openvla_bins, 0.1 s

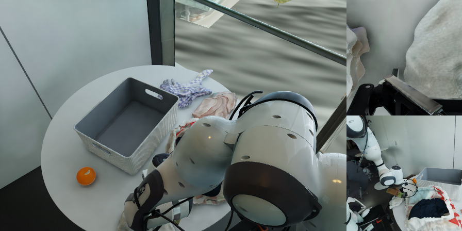R -76 377 931, -14 73 67, -42 56 -71, 88. Camera 969, 0 -65 -76

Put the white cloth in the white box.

128 128 128 128 128 128 138
